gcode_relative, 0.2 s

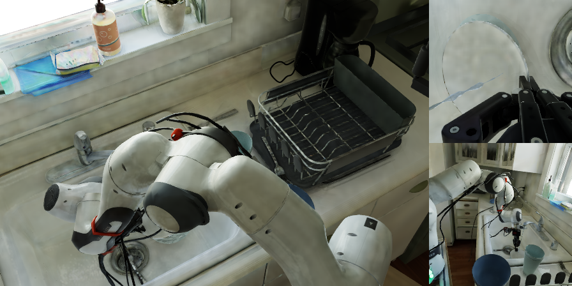R 590 16 -131, -23 -52 -82, 28 77 -57, 3. Camera -56 425 1071, 44 -51 -74, -76 -65 0

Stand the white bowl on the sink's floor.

G91 G1 X1.3 Y0.0 Z-9.0 A0.1 B0.2 C0.0 S0.1
